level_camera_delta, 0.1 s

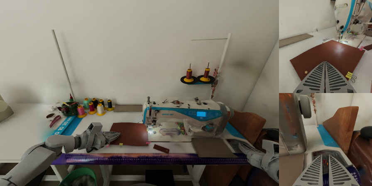R 583 551 432, 24 45 86, 96 0 -27, 16. L -137 563 525, 66 44 60, 67 1 -74, 0. Base. Camera 583, 0 45 89, 100 0 0

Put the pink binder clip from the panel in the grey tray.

R501509501500500500495 L499505498499500501500 B500500500
